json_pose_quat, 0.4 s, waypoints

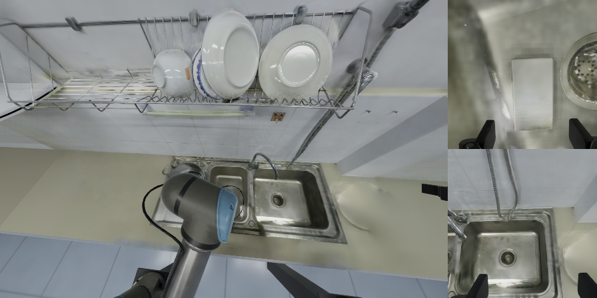R 383 -430 612, 48 0 -88, 0 -100 1, 88. L 391 75 -109, -6 -2 -100, 98 -22 -5, 75. Camera 260 62 941, 52 8 -85, 9 -100 -4
{"right": {"position": [0.383, -0.430, 0.612], "rotation": [0.003, 0.968, 0.001, 0.249], "gripper": 0.088}, "left": {"position": [0.391, 0.075, -0.109], "rotation": [0.008, -0.779, -0.626, 0.029], "gripper": 0.075}}

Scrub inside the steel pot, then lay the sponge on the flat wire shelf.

{"left": {"position": [0.393, 0.078, -0.125], "rotation": [0.008, -0.779, -0.626, 0.030]}}
